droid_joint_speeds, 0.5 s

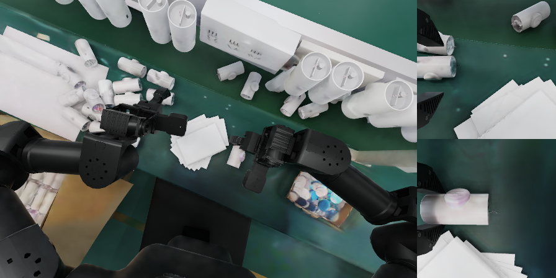R joints -47 -49 69 -116 30 -18 82, 325 -72 23, 2 17 -99, 13 98 17, 44. L joints -46 62 -74 -146 -46 80 -75, 389 207 87, 45 0 -89, -89 0 -45, 69. Camera 264 29 764, 7 2 -100, 23 -97 0

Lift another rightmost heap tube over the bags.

[0.00, 0.00, 0.01, 0.01, 0.01, 0.00, -0.02, 0.40, 0.05, -0.07, 0.00, 0.06, -0.24, 0.07, -0.18, 0.36]
